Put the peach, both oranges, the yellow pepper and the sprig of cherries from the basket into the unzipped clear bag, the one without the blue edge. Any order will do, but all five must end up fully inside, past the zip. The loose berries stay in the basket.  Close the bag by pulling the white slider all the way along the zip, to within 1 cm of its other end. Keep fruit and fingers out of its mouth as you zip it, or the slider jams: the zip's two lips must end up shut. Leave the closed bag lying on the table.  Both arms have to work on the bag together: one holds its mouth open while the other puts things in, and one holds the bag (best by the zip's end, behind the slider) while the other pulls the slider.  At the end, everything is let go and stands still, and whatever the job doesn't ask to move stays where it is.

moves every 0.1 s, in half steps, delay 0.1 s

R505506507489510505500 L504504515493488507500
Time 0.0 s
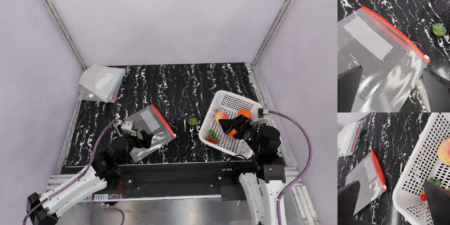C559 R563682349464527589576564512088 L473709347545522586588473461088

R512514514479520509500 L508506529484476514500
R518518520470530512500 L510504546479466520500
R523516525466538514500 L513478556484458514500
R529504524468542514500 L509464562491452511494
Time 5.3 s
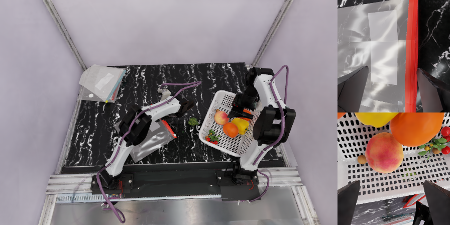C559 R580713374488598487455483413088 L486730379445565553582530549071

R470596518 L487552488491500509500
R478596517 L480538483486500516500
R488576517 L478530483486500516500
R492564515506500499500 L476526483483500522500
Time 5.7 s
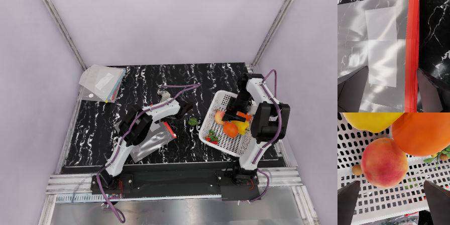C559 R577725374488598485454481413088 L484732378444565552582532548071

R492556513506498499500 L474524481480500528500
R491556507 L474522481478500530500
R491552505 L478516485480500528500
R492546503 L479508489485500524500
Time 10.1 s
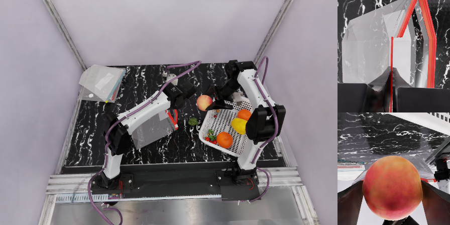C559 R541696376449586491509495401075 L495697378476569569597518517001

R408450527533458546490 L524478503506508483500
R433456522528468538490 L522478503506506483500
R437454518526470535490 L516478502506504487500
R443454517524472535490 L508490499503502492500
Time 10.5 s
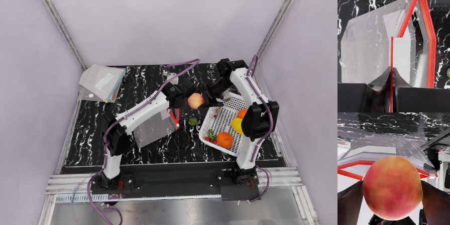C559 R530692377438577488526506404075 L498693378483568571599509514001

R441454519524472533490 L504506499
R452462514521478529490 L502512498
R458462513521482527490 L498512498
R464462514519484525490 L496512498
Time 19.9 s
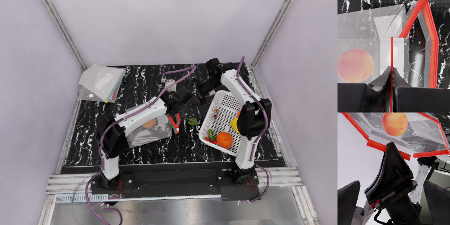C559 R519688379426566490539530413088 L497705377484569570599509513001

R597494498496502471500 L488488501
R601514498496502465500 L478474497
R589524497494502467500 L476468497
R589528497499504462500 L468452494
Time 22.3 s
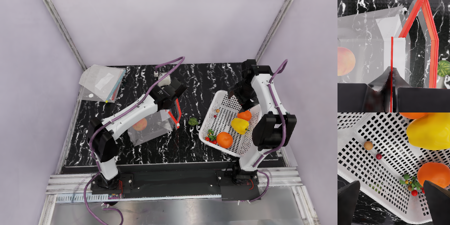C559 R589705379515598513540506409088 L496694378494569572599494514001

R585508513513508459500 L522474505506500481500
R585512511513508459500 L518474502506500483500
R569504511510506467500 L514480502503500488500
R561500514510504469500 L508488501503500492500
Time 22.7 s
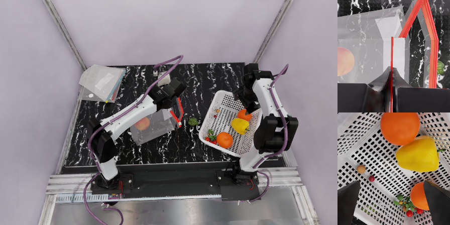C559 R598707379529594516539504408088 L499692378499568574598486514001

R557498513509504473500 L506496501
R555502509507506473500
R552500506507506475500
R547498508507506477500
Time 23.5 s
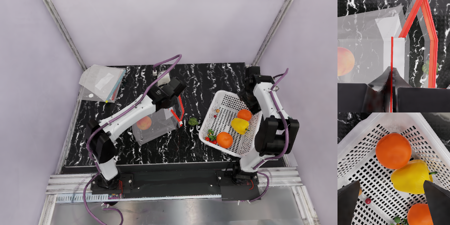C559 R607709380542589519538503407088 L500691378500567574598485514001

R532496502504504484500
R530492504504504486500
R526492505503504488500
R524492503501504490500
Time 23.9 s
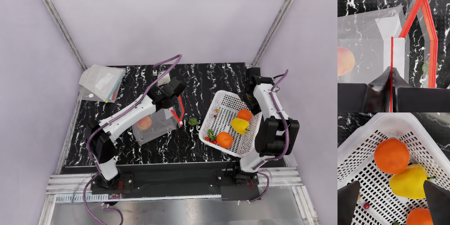C559 R608709380544588520538503407088 L500691378500567574598484514001

R522494503501504490500
R522494501501504490500
R518494502501504490500
R514496502501502494500
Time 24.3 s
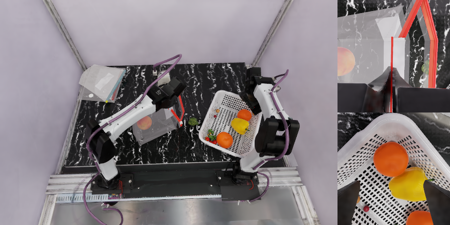C559 R610709380547586520537502407088 L500691378500567574598484514001

R508498501
hold
hold
hold
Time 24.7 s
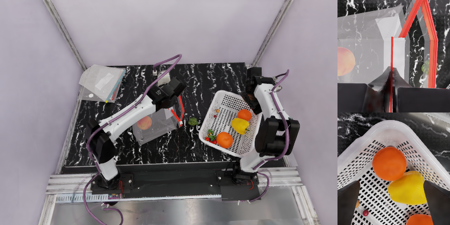C559 R611708380548585520536502407088 L500691378500567574598484514001

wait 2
R499528510
R500556518
R502582518
R502594518500500502500
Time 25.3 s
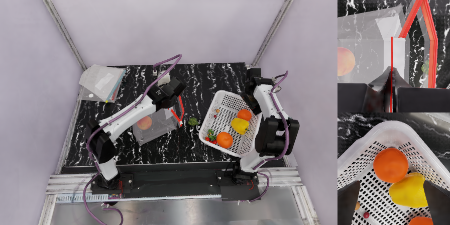C559 R611715381548585520536502407088 L500691378500567574598484514001

R500572516
R500562516
R500554518
R501558512
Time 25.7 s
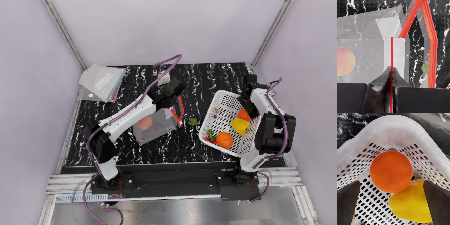C559 R612722382548585521536503407088 L500691378500567574598484514001

R499548508
R499544508
R499538508
R498540504
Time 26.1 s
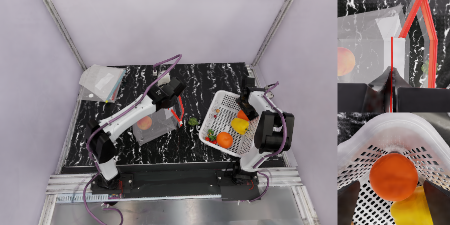C559 R612728383548585522536504407088 L500691378500567574598484514001

R498542500
R498538500
R498538500
R498538500
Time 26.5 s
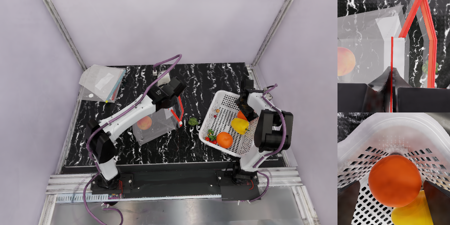C559 R612731383548585522536504407088 L500691378500567574598485514001

R498534498
R498528500
R498522498
R498520498496500503460
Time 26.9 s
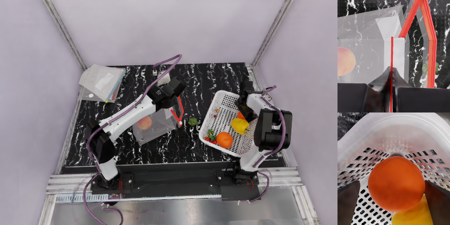C559 R612732384548584523536504407088 L500691378500567574598485514001

R497520496496500503460
R497520496494500503460
R497518496496500503460
R497518496496500503460
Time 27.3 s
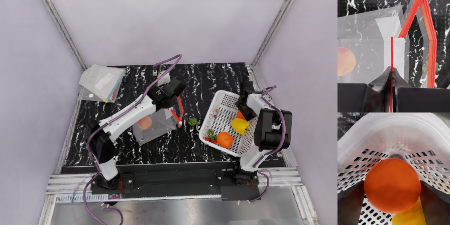C559 R612732384548584523536504407072 L500691378500567574598485514001

R497518496496500503460
R497518496
R497518496
R497518496
R497518496
R497518496
R497518496
R497518496
R497516496
R497472496493500509490
R495426495490500513490
R495382495488500519490
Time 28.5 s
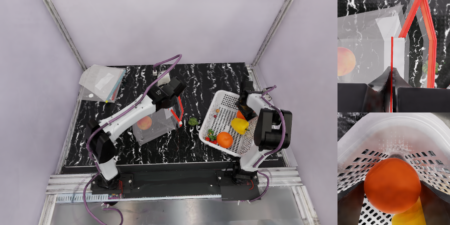C559 R613728384547586520535503406072 L500691378500567574598485514001

R492350497491498521490
R486346484487496523490
R482352468483496524490
R459370461478494530490
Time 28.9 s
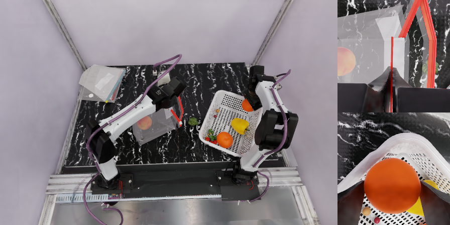C559 R614706388542588523535508406072 L500691378500567574598485514001

R439390458473492535490
R411430455470490545490
R391458452472488551490
R403480452476490543490
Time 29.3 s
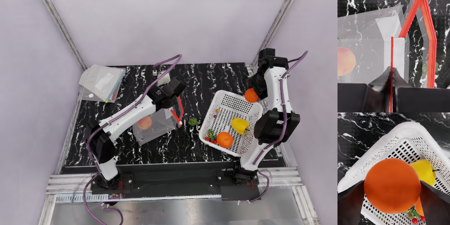C559 R607692388528594518537506407072 L500691378500567574598485514001

R392486458482492544490
R389482470491492543490
R392480479495494542490
R385478484499492544490
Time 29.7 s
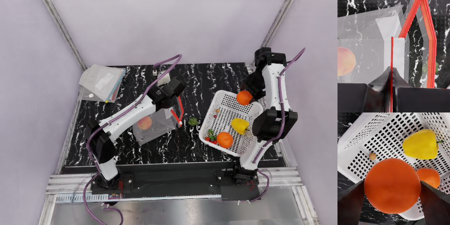C559 R592692383509599512541507409072 L500691378500567574598485514001

R383476486498494546490
R389476486499494544490
R385474486498494546490
R383474486496492548490
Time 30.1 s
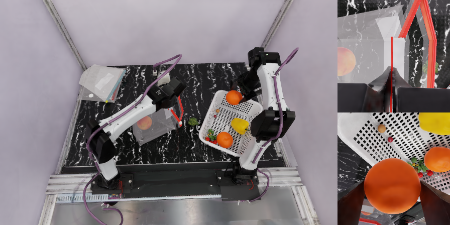C559 R580691383493599512543514411072 L500691378500567574598485514001

R391474485495494544490
R387476482492492545490
R383476482488492547490
R396478481487492543490
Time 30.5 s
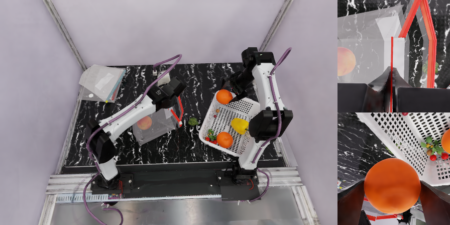C559 R565689383474596509544520413072 L500691378500567574598485514001

R391478483484492544490
R387472482482494546490
R398468481485494542490
R392464481482494544490
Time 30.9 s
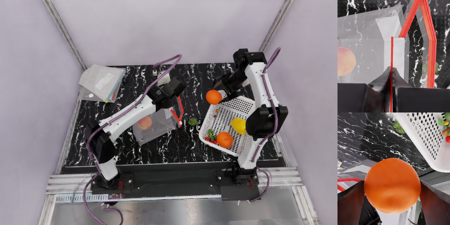C559 R553690382461592502545521413072 L500691378500567574598485514001

R388460480480494548490
R400460482482496544490
R394460481480494546490
R398458481482496544490
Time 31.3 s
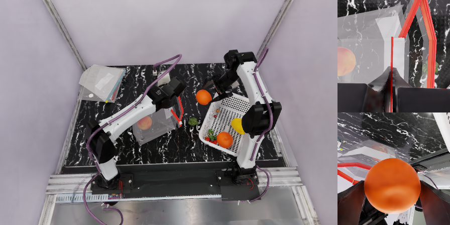C559 R541689381448585494545522413072 L500691378500567574598485514001

R399456485484496544490
R421458488489498537490
R429458489492498533490
R439460490492498531490
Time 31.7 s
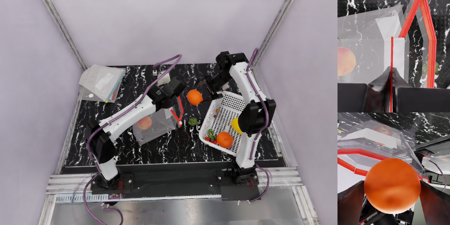C559 R530687380438577490544523413072 L500691378500567574598485514001

R437464488492498529490
R441468487490498529490
R447472485491498527490
R453474486489498525490
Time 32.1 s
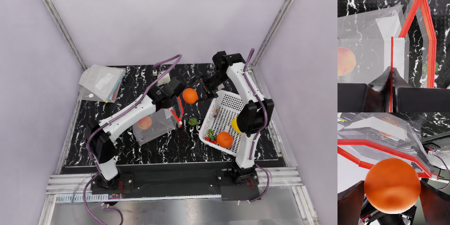C559 R524686380432572489542527414072 L500691378500567574598485514001

R456474484489498523490
R456472484489498523490
R458472485489498521490
R464474483490498519490
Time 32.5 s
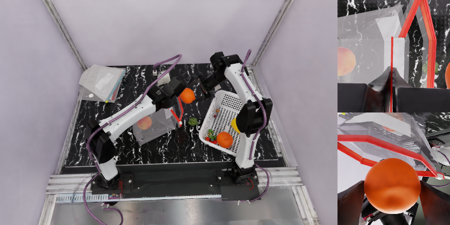C559 R521685380429569488542528414072 L500691378500567574598485514001

R470476484490498517490
R474476485490498515490
R476478483490498515490
R478478483490498515490
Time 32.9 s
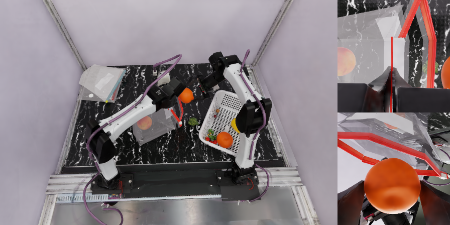C559 R520685381428568488541529413072 L500691378500567574598485514001

R478478483490498513490
R480478483490498513490
R487482488493498509490
R495486491495500505490
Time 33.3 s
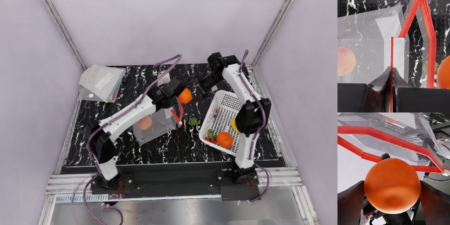C559 R517682379424564485541528413072 L500691378500567574598485514001

R500492496
R502496498
hold
hold
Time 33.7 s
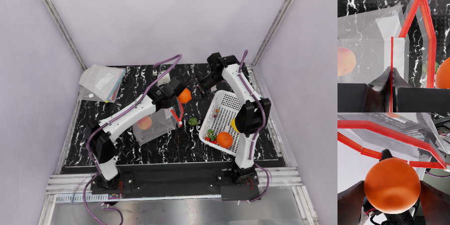C559 R517682378424563484540527412072 L500691378500567574598485514001

hold
hold
hold
hold
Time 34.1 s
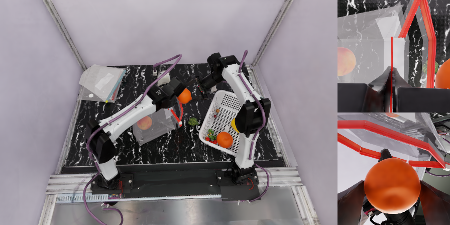C559 R517682378424563484540526412072 L500691378500567574598485514001

R476512497
R453528490
R443552487
R447568485
R470568496510500499490
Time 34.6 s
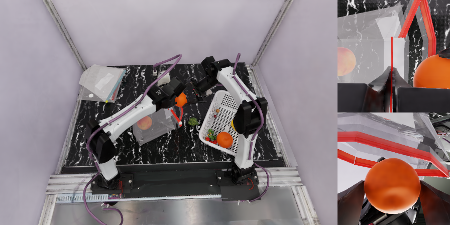C559 R510690375425563479542521412072 L500691378500567574598485514001

R487564506516502502490
R497566510518502502490 L498508500
R497572508518502502490 L496516500
R489570505518502502490 L494528499497500508500
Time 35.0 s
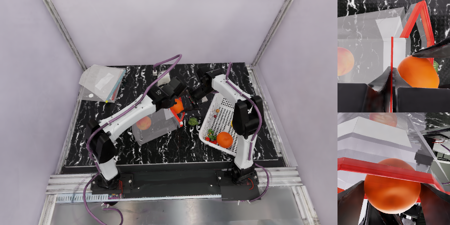C559 R509704374425563479541520411072 L499692378499567574598486514001

R481568504518502502490 L492538499496500514500
R460558497518500500490 L492544499496500520500
R445550491516500500490 L490550497496498520500
R439544490514500500490 L490546497498498518500
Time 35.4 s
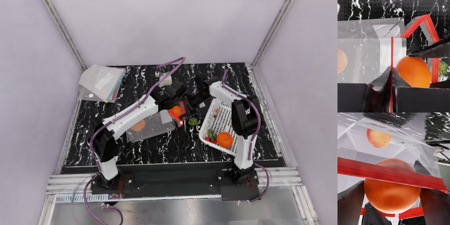C559 R503712372424562480542523412072 L498697378494569572599495513001

R444542493512502499490 L489540495498498518500
R456540499510504497490 L489536495498498516500
R473534505508506497490 L491528495499498512500
R477536505506504497490 L489526495497498512500
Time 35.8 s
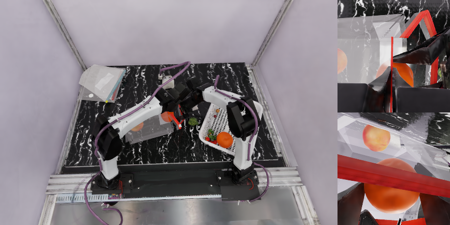C559 R497715370424562482542526413072 L498700378490568572599501514001

R479538503504504497490 L487524494497498512500
R478538499504502497490 L487526492497500512500
R478536495504502497490 L489524491497500512500
R480534496504502497490 L489522491497500512500
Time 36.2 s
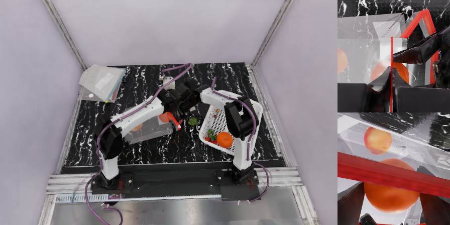C559 R494717370424562483541526413072 L497702379487568572599504514001

R484534496504502497490 L489524491497500512500
R484534498504502497490 L489524491495500511500
R486532498504502497490 L489522493495500509500
R490528499 L489518491497500508500
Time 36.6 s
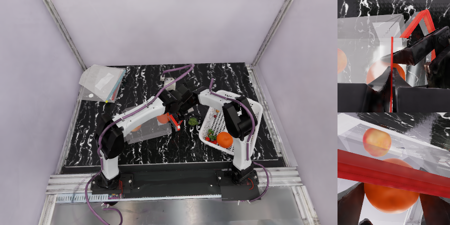C559 R492718370424562483541526413072 L497703379485568572599507514001

R494524499 L491516491497500506500
R496522498 L493514491497500506500
R496522498 L493514491497500506500
R498520498 L493514491
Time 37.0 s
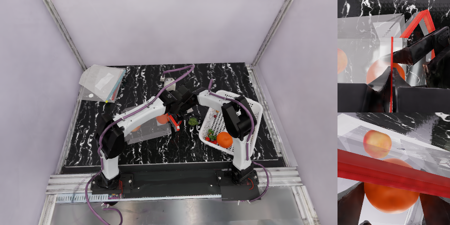C559 R491720370424563484541527413072 L497704378484568572599508514001

R500514502 L493510495
R501508504 L494506497
R501504504
hold
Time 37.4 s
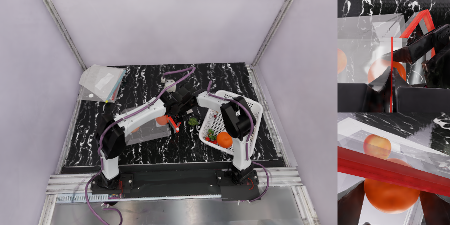C559 R491721370424564485541528413072 L496705377484569571599509514001

hold
hold
hold
R502500498498500498518
R502500498498500498518
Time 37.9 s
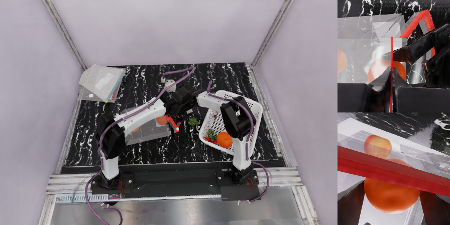C559 R491721370424564485541528413079 L496705377483568571599510514001

R502500498498500500517
hold
hold
hold
